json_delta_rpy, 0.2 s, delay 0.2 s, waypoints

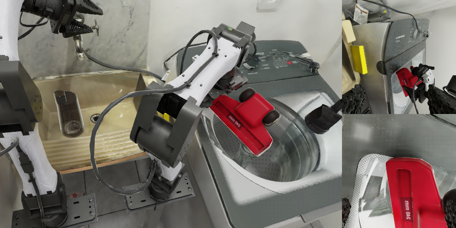R 168 -354 749, 20 -29 -94, 23 -91 33, 93. L 352 -22 899, 18 -87 -47, -15 -49 86, 63. Camera -250 1 1253, 57 -29 -77, -29 -95 14

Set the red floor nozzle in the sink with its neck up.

{"right": {"position": {"x": 0.7, "y": -18.5, "z": -0.5}, "rotation": {"roll": -1.6, "pitch": -0.2, "yaw": 1.2}, "grip": 1.00}, "left": {"position": {"x": -0.6, "y": -0.2, "z": 0.6}, "rotation": {"roll": 0.0, "pitch": 0.2, "yaw": 0.0}}}
